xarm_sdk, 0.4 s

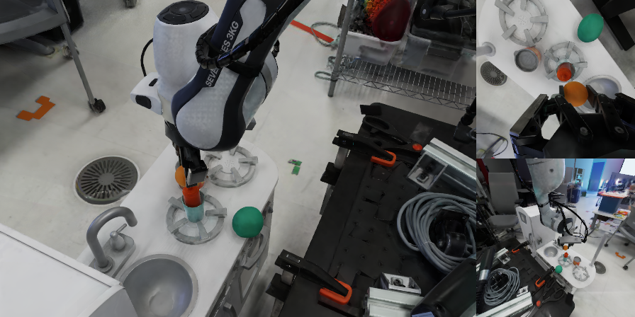R 606 9 177, 6 4 -100, -76 65 -2, 42. Camera 275 418 820, 31 -58 -76, -88 -48 0
arm.set_servo_cartesian([606.4, 8.6, 177.5, -178.8, 3.7, -130.3])
arm.set_gripper_position(409)

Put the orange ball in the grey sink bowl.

arm.set_servo_cartesian([587.2, 69.6, 185.0, -178.0, 2.9, -123.0])
arm.set_gripper_position(16)
